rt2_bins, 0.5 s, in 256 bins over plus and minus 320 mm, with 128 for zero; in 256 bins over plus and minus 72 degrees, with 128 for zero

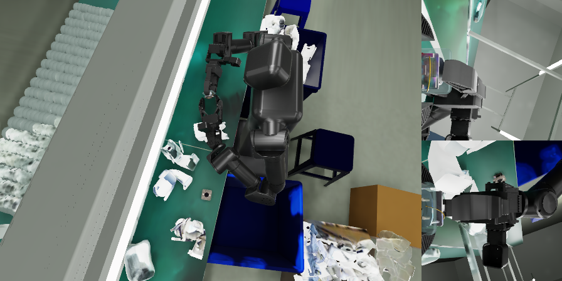R 282 -16 645, 9 96 -28, 38 23 90, 44. L 278 -3 643, 23 -96 15, -90 -15 42, 66. Camera 208 513 1602, 4 -29 -96, -99 -12 0

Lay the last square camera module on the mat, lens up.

0 128 128 128 128 128 128 255 127 133 132 128 128 128 0
